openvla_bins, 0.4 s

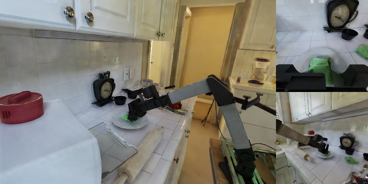R -35 154 882, -77 31 56, 51 -23 83, 62. Camera 450, 6 -95 -31

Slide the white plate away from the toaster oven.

128 127 128 128 127 129 255
